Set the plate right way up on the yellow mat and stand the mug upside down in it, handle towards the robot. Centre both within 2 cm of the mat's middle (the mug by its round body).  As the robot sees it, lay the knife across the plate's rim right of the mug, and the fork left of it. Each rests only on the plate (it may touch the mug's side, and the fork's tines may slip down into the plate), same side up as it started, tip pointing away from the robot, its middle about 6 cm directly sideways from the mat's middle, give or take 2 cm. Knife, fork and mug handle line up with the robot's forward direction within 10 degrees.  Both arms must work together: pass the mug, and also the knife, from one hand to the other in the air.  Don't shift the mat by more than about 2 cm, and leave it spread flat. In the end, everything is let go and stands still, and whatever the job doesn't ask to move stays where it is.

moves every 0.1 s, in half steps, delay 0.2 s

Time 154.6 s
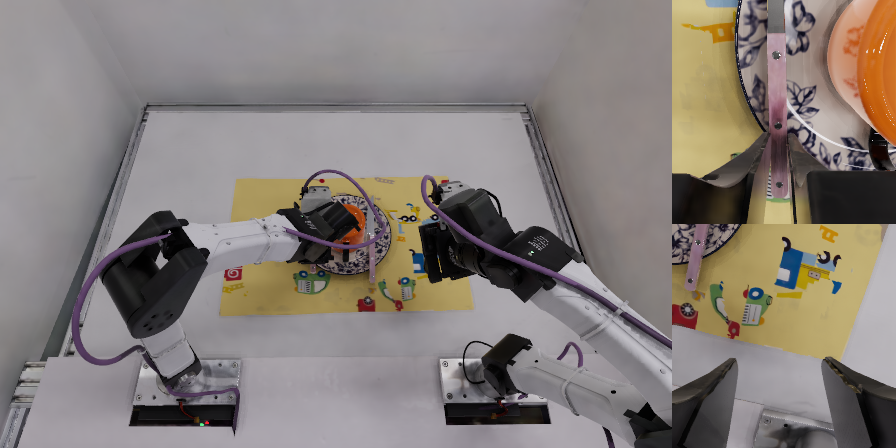C561 R551673326485582555597500526059 L489704345494583555600504503012

L512480512506496494490
L502488508
L498492504
L495494503
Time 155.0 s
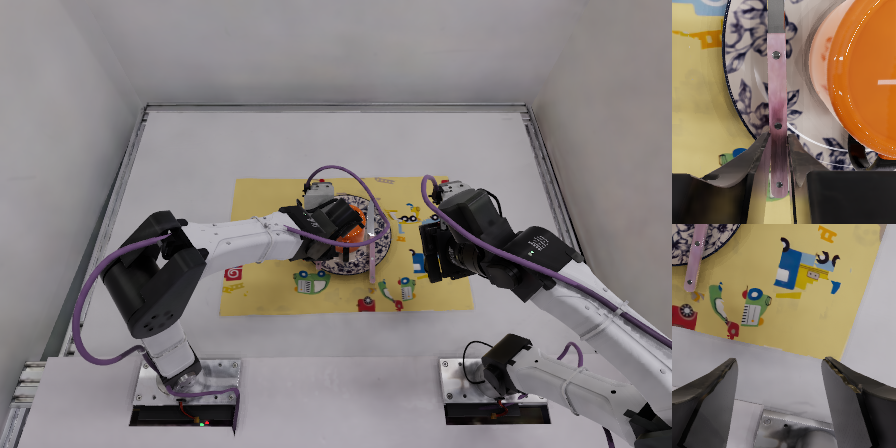C561 R551673326486582555597499525059 L492701346497582556600501505012

L495494503
L496494505
L498494504
L498494501
L498496501
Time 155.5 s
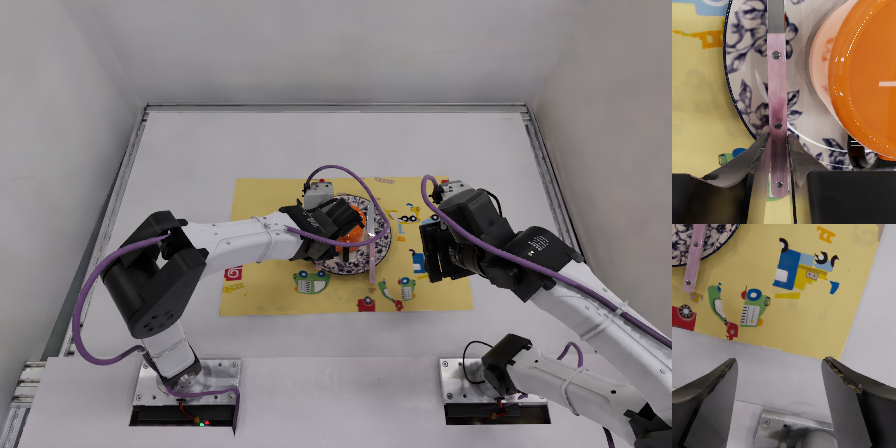C561 R551673326486582555597499525059 L491701346496582557600501505012

L498496501
L498496501
L500496500
L502496499
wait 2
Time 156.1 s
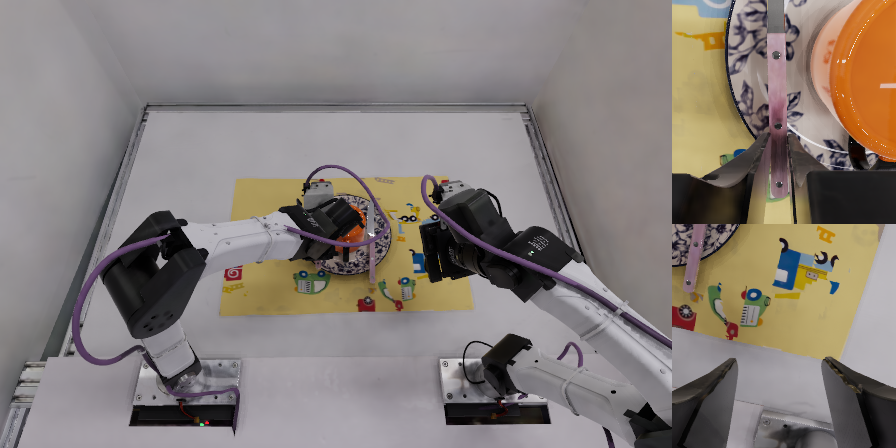C561 R551673326486582555597499525059 L491701346496582557600501505012

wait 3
L507508496497500502490
L513512495494498501490
L515514493494498501490
L519520493494498501490
